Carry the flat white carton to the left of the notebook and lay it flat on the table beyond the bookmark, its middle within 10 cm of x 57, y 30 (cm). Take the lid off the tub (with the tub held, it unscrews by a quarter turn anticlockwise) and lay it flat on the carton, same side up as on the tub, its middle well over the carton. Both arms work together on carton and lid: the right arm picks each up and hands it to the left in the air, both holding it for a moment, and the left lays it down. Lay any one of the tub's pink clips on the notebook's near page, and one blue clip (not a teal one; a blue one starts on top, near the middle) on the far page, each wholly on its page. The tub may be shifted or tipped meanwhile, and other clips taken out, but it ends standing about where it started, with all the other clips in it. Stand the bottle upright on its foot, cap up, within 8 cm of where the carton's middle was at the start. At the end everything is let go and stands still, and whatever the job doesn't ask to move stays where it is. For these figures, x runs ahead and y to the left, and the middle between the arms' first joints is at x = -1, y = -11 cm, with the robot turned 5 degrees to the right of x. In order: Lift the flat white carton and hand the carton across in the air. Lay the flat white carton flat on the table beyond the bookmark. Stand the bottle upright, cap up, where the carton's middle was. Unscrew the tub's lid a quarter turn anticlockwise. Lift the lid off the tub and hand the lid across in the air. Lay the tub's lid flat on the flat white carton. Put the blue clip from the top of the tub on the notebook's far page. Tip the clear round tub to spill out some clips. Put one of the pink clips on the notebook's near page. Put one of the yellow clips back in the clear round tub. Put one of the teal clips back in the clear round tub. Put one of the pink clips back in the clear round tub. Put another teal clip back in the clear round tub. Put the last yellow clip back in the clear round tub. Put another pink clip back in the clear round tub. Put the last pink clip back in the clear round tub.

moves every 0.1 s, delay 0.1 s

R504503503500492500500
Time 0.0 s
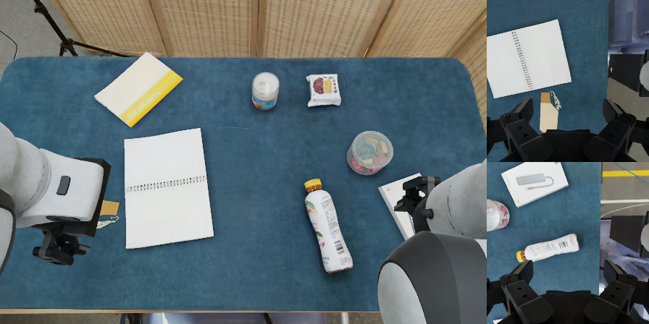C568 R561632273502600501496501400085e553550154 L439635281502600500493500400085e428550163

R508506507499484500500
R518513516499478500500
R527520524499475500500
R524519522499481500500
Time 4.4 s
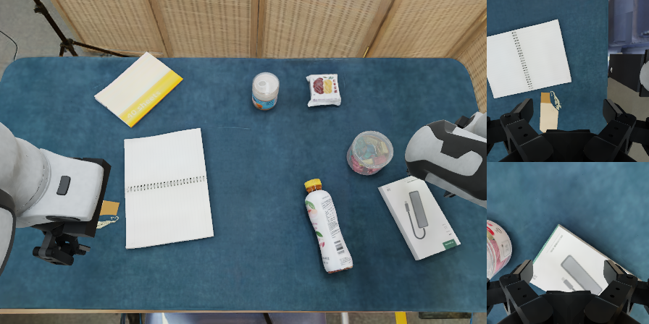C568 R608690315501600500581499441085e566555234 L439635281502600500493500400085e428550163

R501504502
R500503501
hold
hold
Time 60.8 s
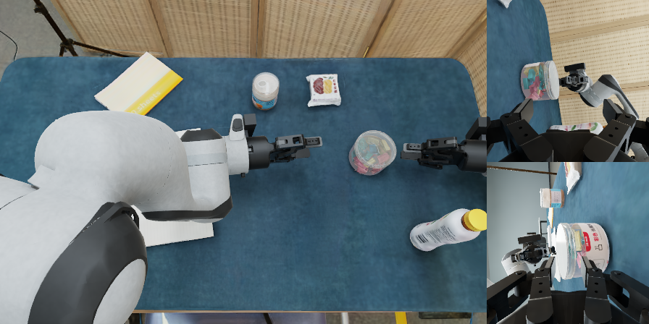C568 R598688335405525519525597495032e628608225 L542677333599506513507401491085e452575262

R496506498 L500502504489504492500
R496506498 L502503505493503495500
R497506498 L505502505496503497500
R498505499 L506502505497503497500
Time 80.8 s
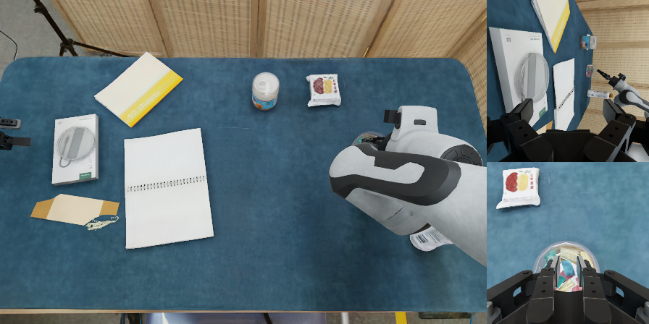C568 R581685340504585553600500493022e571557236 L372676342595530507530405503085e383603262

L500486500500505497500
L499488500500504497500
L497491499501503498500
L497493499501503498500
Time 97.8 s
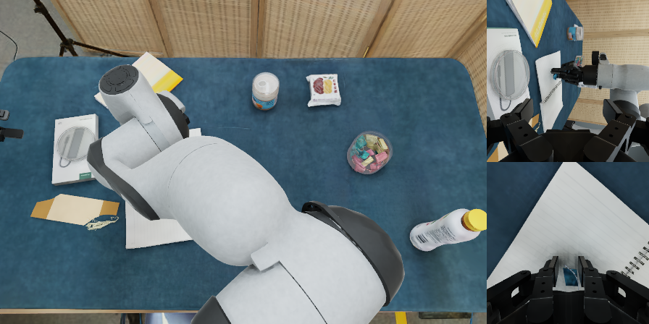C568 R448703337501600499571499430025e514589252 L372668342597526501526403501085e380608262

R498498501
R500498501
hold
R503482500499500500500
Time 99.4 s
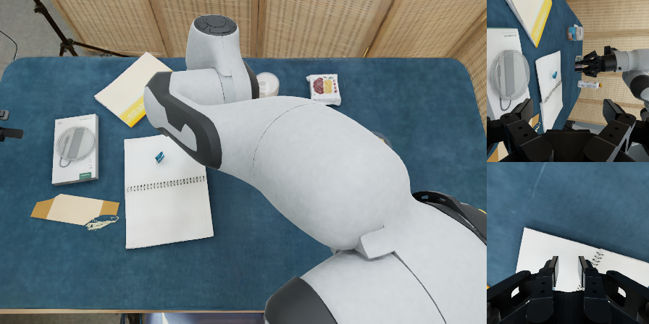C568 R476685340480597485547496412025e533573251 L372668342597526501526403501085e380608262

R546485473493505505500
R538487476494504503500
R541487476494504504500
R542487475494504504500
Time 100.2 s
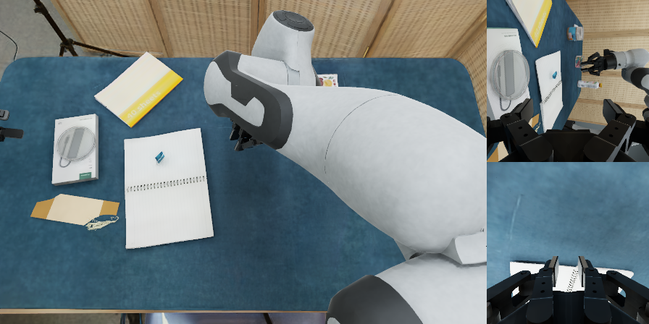C568 R498682338470593481535492407025e544566248 L372668342597526501526403501085e380608262

R545489476494505505500
R536490477495503504500
R539490477495503504500
R541490477495504504500
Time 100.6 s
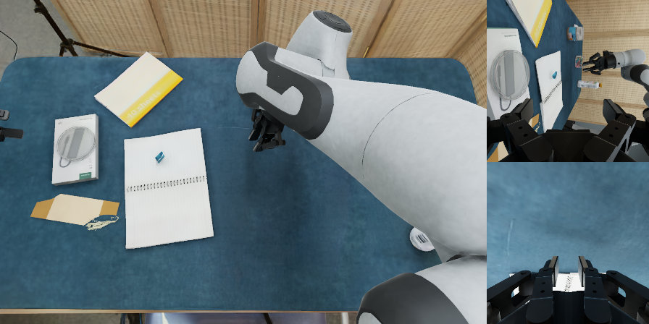C568 R510681337465591480529490405025e549564247 L372668342597526501526403501085e380608262

R545490476495505505500
R536491477496503504500
R538491477496504504500
R539491477495504504500
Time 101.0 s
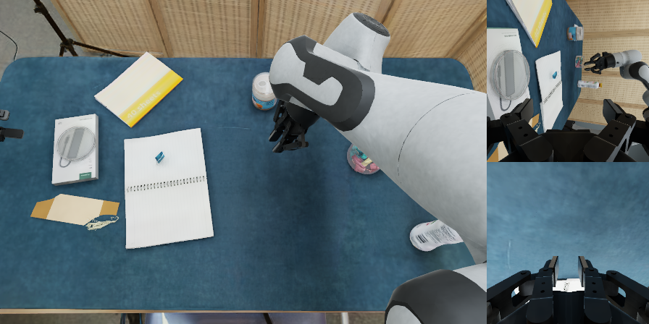C568 R521680336461590480523488403025e554563246 L372668342597526501526403500085e380608262

R543491477495505505500
R534491478496503504500
R537492478496504505500
R538492478495505505500
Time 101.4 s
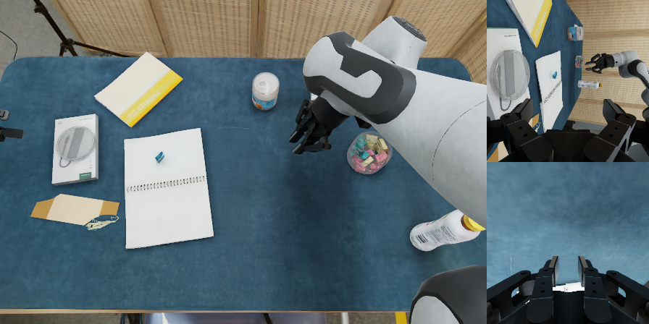C568 R533680335456588480517486402025e558562245 L372668342597526501526403500085e380608262

R542492478495506506500
R532492479496504505500
R534493479496505505500
R535494479496505505500
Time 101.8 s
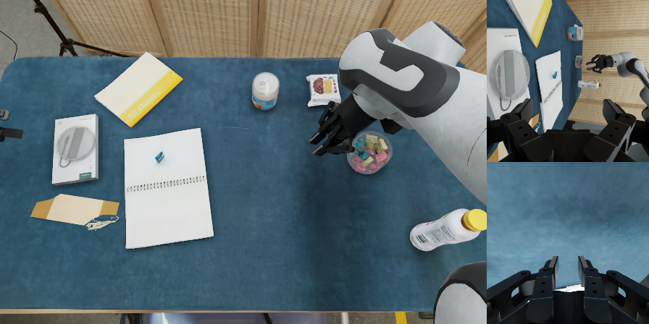C568 R545679334452585481510484402025e562562244 L372668342597526501526403500085e380608262

R539495479496506506500
R530495480496505505500
R533497481496506506500
R534499482496507507500
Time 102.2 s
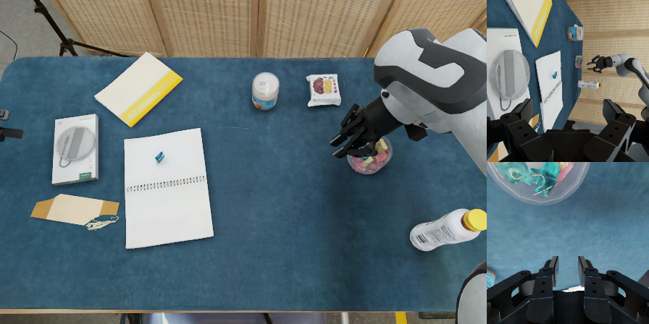C568 R557679332447583483503482402025e567562244 L372668342597526501526403500085e380608262

R538501482496508508500
R529502484496506507500
R528504485496507507500
R524504488496507507500
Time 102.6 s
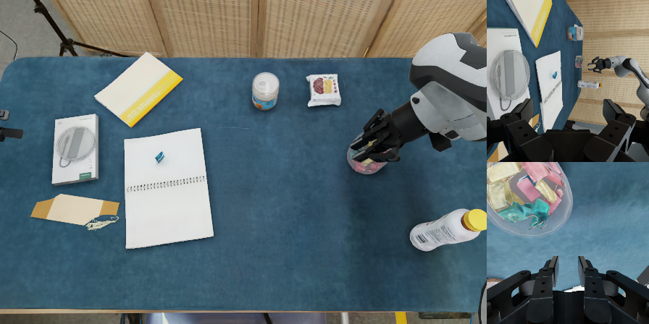C568 R568680330442580487494480402025e571563243 L372668342597526501526403500085e380608262

R521504490497507507500
R520504491497506507500
R515502492497504506500
R511503493498502505500
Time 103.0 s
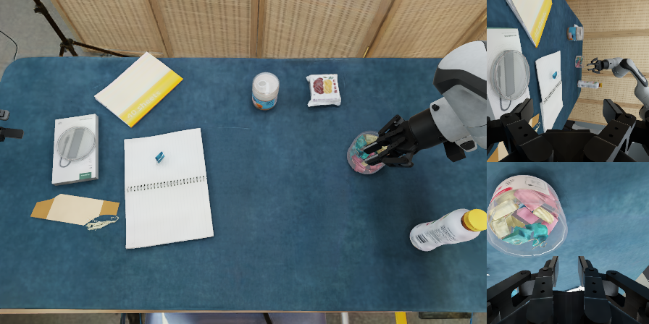C568 R575682328438578491486478403025e574564244 L372668342597526501526403500085e380608262

R507504493498500504500
R504504494499498503500
R504504493499498503500
R505504493499498503500
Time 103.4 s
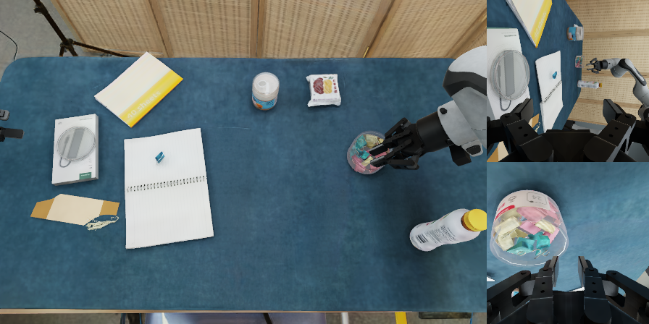C568 R577684328437577491485477404025e576565245 L372668342597526500526403500085e380608262

R506505493499498503500
R506504493499498503500
R504502493499498503500
R501500493499498503500
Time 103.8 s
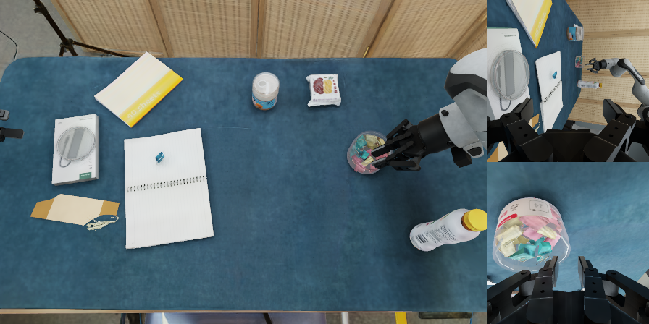C568 R579685328437577492485477404025e577566245 L372668342597526500526403500085e380608262

R500499493499498503500
R499498493499498503500
R499498494499498503500
R500498496
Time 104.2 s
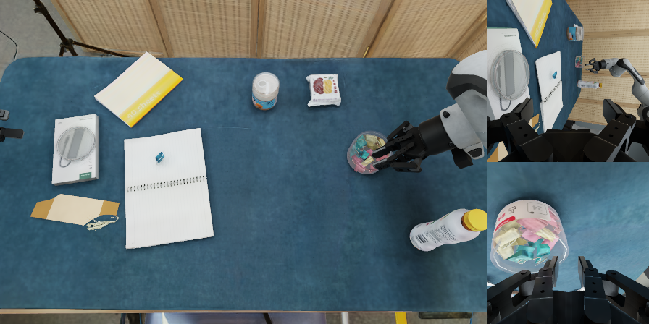C568 R579685327436576490487476404025e577567246 L372668342597526500526403500085e380608262

R500499498
hold
hold
hold
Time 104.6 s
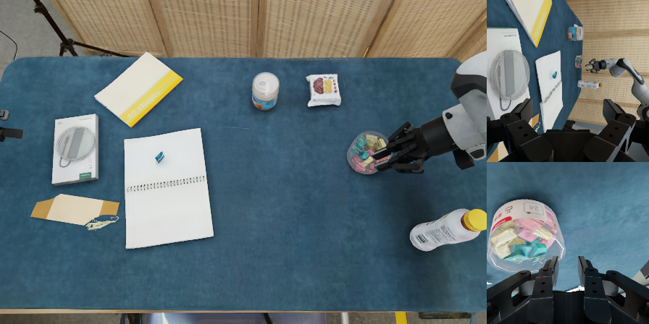C568 R579685327435575490488476404025e578567246 L372668342597526500526403500085e380608262

hold
R498507501
R498512501
R499515502
R500516502
R501514503
R501513504
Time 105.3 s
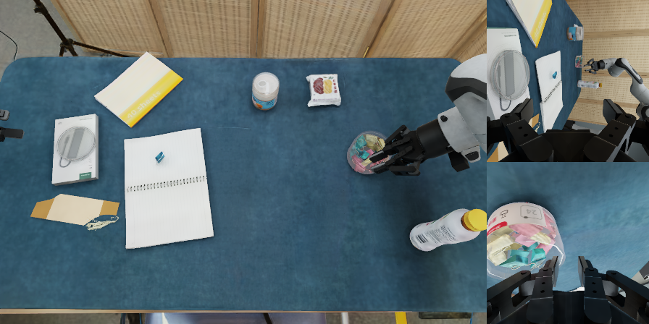C568 R578689326434574488489474404025e578569247 L372668342597526500526403500085e380608262

R501512505
R501512505502502498500
R501512505502502498500
R501509505
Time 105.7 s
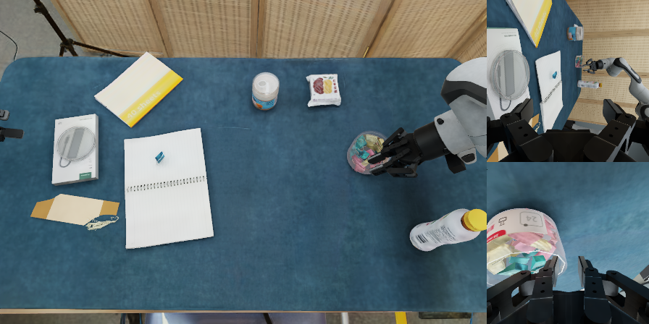C568 R579692326434574488489474404025e579570248 L372668342597526500526403500085e380608262

R501506505
R501504505
R501503505
R501502505
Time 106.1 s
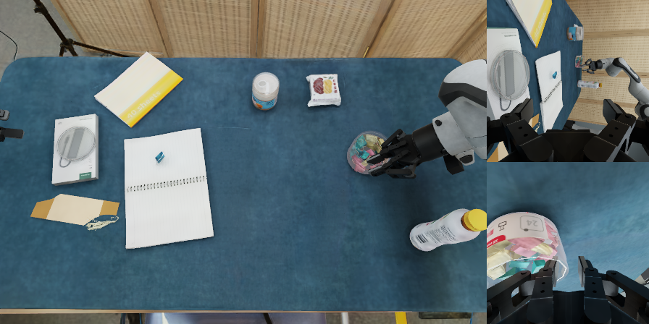C568 R579692326434574488489474404025e579571249 L372668342597526500526403500085e380608262

R501502505
R501502503
R500502501
hold
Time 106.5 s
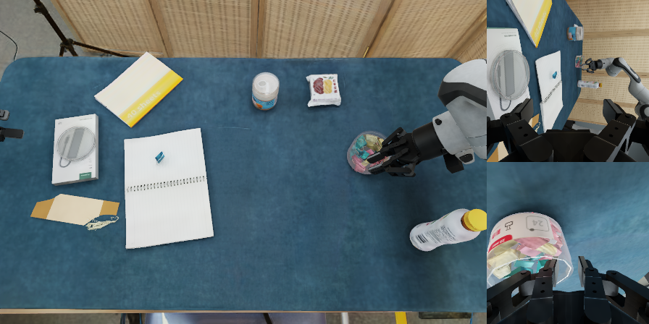C568 R579693328435575490487476404025e579571249 L372668342597526500526403500085e380608262

R499501498
R499500498
R499500498
R499500498
R500499498
R500499498
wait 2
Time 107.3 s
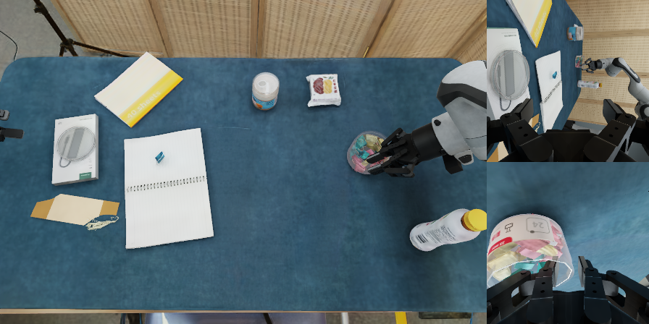C568 R579694327435575490487476404025e579571249 L372668342597526500526403500085e380608262

R500498499
R500498500
R499498500500500500475
R499498500500500500475
R500498500500500500478
R500498499500500500487
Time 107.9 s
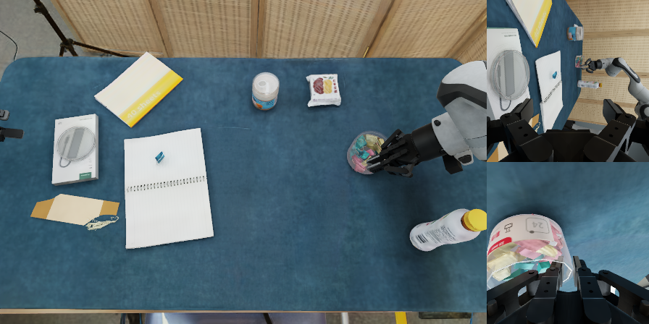C568 R579694327435575490487476404008e579571249 L372668342597526500526403500085e380608262

R500498499500500500492
R500498500500500500492
R500498500500500500492
hold
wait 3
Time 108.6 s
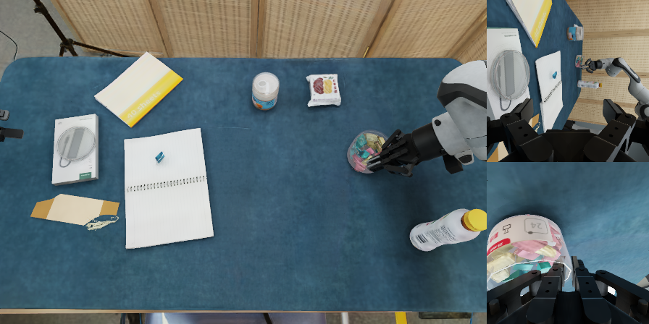C568 R579693327435575490487476404008e579571249 L372668342597526501526403500085e380608262

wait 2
R500490499
R501479500499499499492
R503475499495495493492
R505473497491491488492
R506476496488487482492
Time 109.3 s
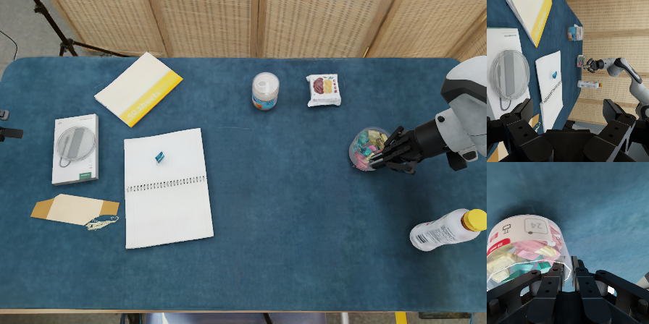C568 R580688327438577488489476404008e577569247 L372668342597526501526403500085e380608262

R505479498487486479492
R504483497487485476492
R504485494487485475492
R503487490488486475492
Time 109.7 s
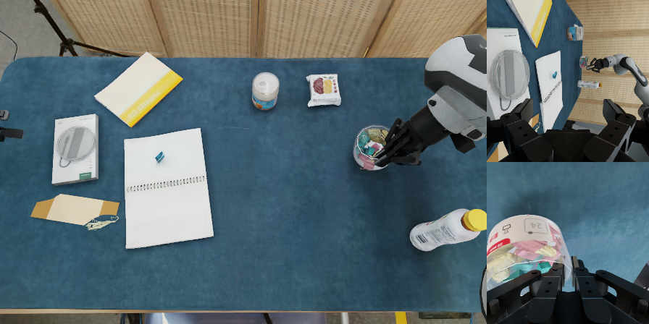C568 R579682326457586472498469405008e572566246 L372668342597526501526403500085e380608262

R502488487488486474492
R501488484490487474492
R499489481491487473492
R497490478492487473492
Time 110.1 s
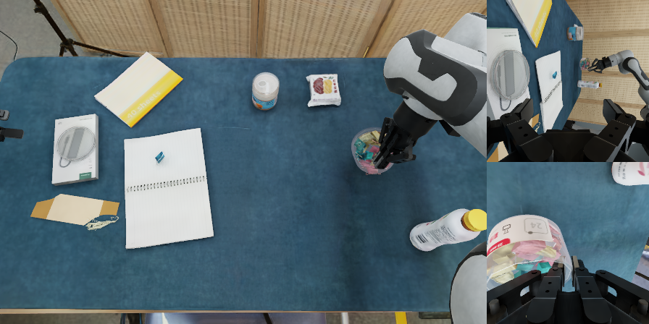C568 R577680323482590461504461408008e564563245 L372668342597526501526403500085e380608262

R495491474493487473492
R494492473495487472492
R494494474497486472492
R494496475499486472492
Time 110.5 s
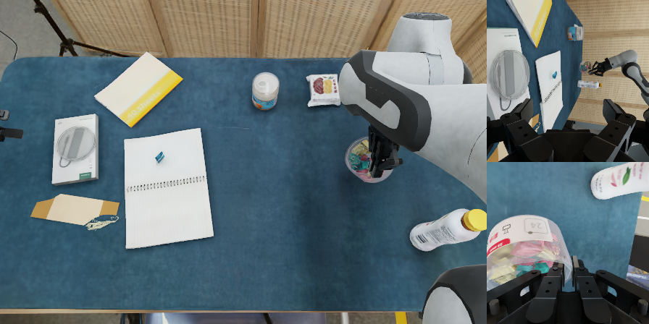C568 R573678315509588454507453412008e557560242 L372668342597526501526403500085e380608262

R494498477501486472492
R495500479503486472492
R496501482504486472492
R497503485505486473492
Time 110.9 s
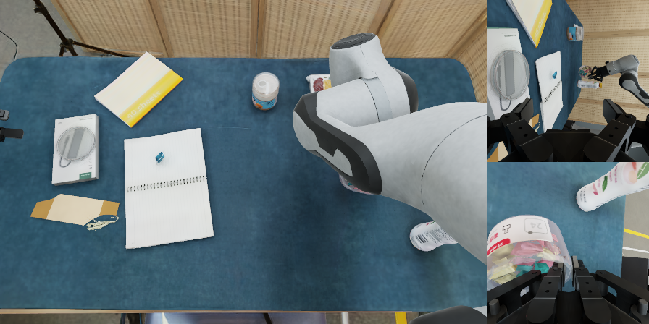C568 R569679308537582457509450414008e550557238 L372668342597526501526403500085e380608262

R498504488506486473492
R500507492507486473492
R501508496509485473492
R502510501509487474492
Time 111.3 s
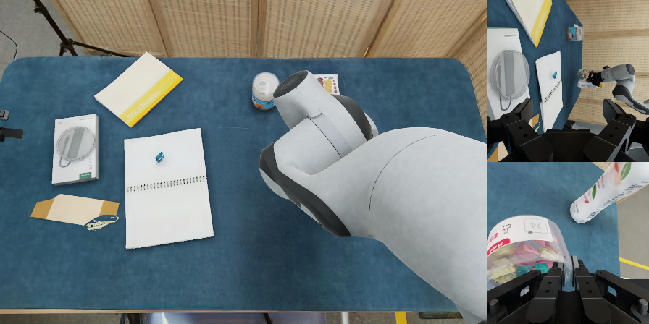C568 R566681303562571466510450414008e544556236 L372668342597526501526403500085e380608262

R504511506510489476492
R505511510509492480492
R506510512508495482492
R507509513507497483492
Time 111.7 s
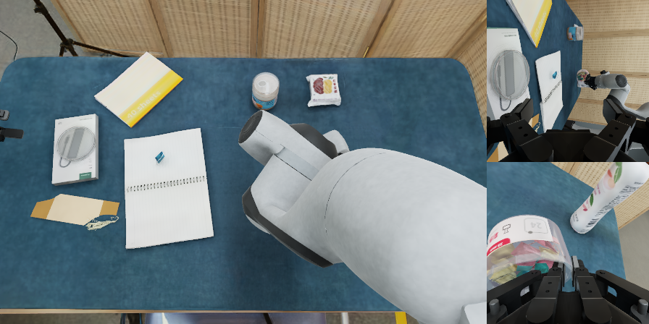C568 R565685300576561477510454412008e539558237 L372668342597526501526403500085e380608262

R507507514507498483492
R506506514507499483492
R504502515507499482492
R503498517508499481492
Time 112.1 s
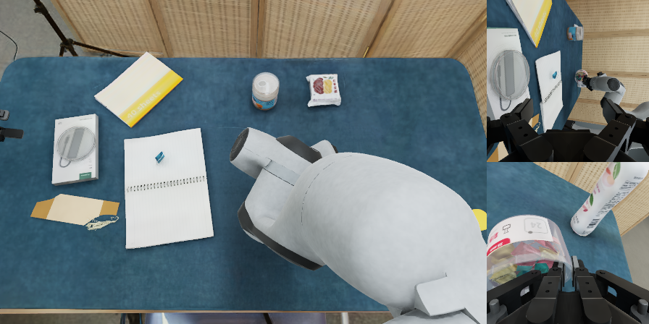C568 R566688299581554479507456411008e536561240 L372668342597526501526403500085e380608262

R502496518508499480492
R502495519508499480492
R502495520507499483492
R503495520506499487492
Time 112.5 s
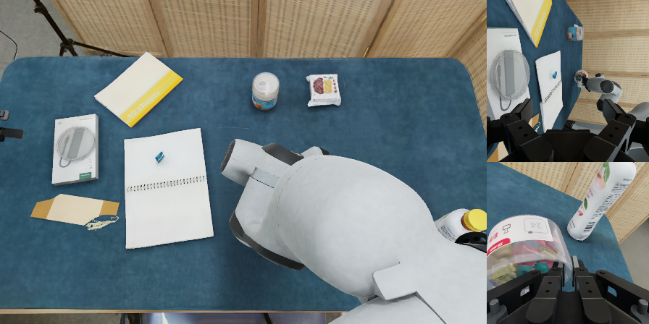C568 R565689298587545481501458409008e532564242 L372668342597526501526403500085e380608262

R504495520505499490492
R505494520505499491492
R505493519505498492492
R504493518505498492492
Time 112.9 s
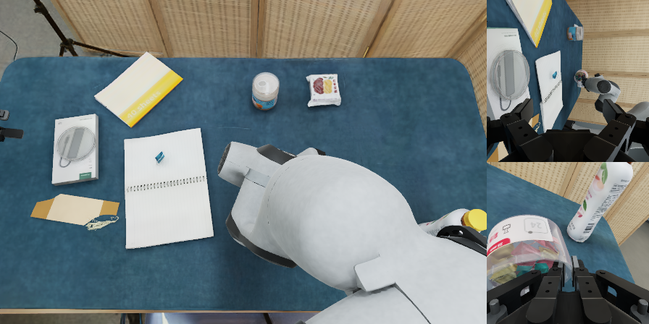C568 R565688300589543481500459409008e530566243 L372668342597526501526403500085e380608262

R502495515504499494492
R500498510502499496492
R500500506
R500501502
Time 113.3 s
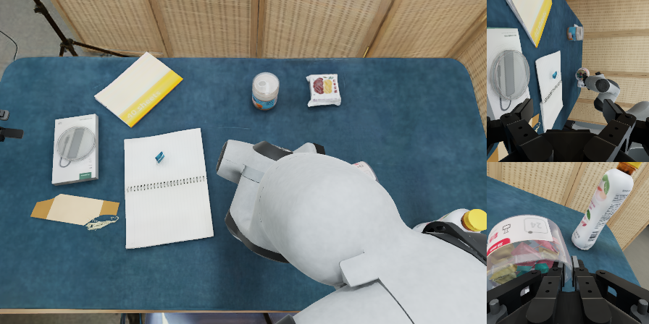C568 R566687304591538484499462407008e529567244 L372668342597526501526403500085e380608262

hold
hold
R501498499
R501498499
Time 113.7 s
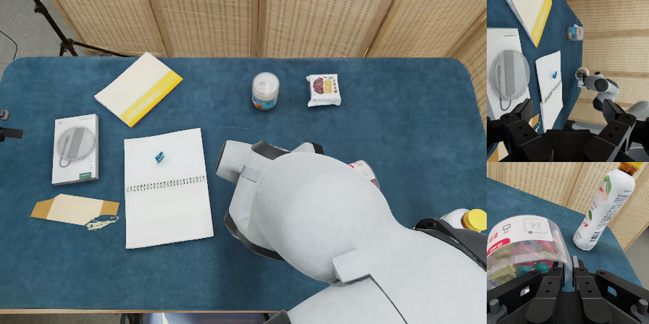C568 R566687304591538484499463407008e528568244 L372668342597526501526403500085e380608262

R500498499
R500498499
R500498499
R500499499
R500498499
R499498498501501499492
R499498498502502497492
R498499498502503495492
R497500498503503494492
R496502499503503494492
R495504500503503493492
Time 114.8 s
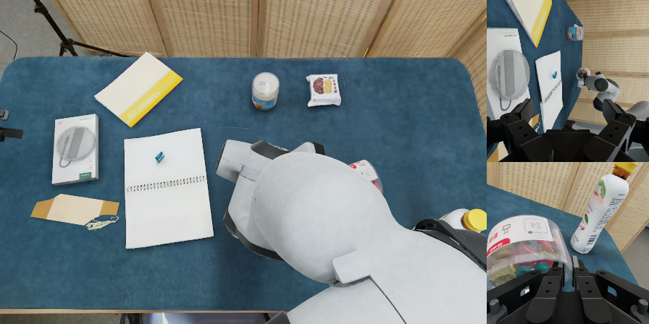C568 R566685303592535483496465407008e527568244 L372668342597526501526403500085e380608262

R495506500502503495492
R496507500502503496492
R497508500501502497492
R497507500
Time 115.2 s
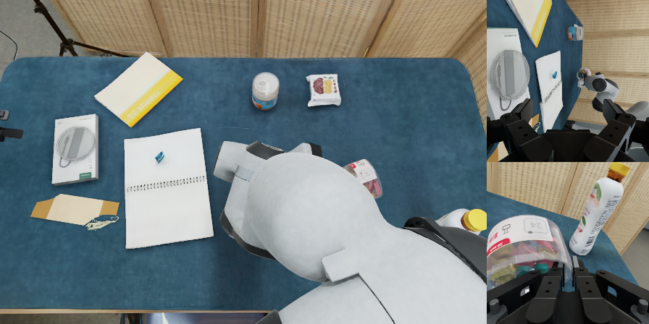C568 R566685303593532482494466406008e526570245 L372668342597526501526403500085e380608262

R497507500
R497506500
R498505499
R499503499
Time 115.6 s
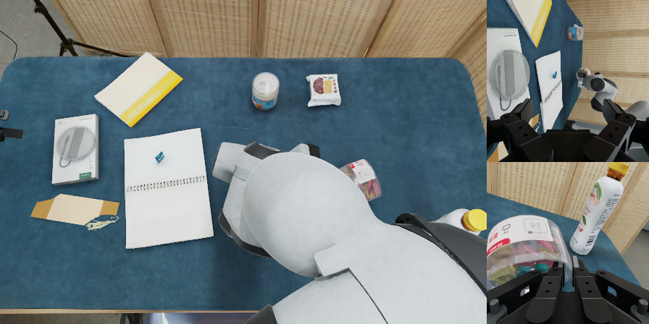C568 R565687304594530482493467406008e525571246 L372668342597526501526403501085e380608262

hold
hold
R500498499
R500498499
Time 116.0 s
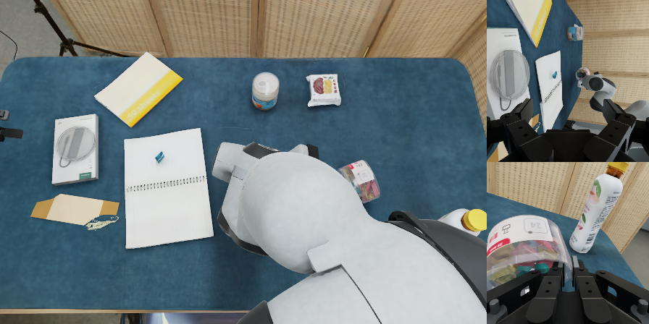C568 R565687304594530481492467406008e525572247 L372668342597526501526403501085e380608262

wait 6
R500499499500500499492
R500499498501500497492
R499500498502500495492
R499501499503500494492
R499503500502500495492
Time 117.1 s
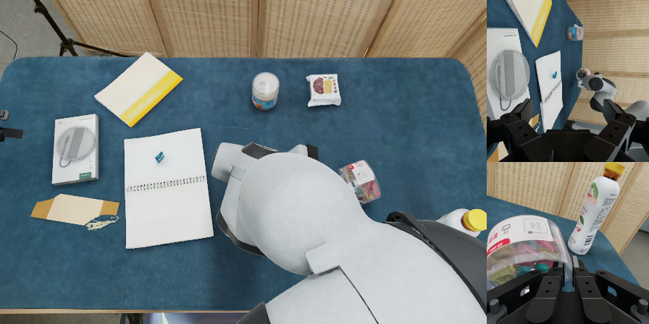C568 R565686303594528481490468406008e524572246 L372668342597526501526403501085e380608262

R500505501502500496492
R501506502501500497492
R502506503
R502505504
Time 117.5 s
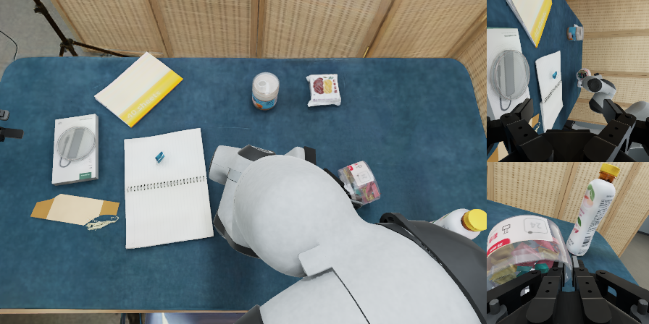C568 R564686302595526481490469406008e523573246 L372668342597526501526403501085e380608262

R501505504
R500504504
R500502503
R500500502
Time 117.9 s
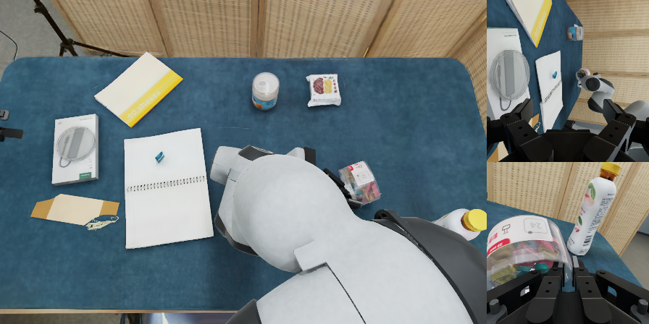C568 R565688303595525481489469406008e523575247 L372668342597526501526403501085e380608262

hold
R500498501
hold
hold
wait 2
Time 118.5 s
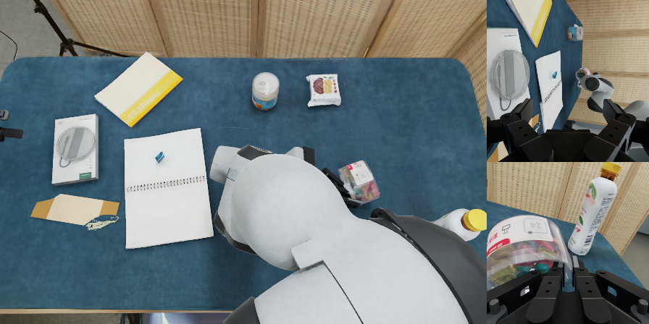C568 R565688303595524481489469405008e522575248 L372668342597526501526403501085e380608262

hold
hold
hold
hold
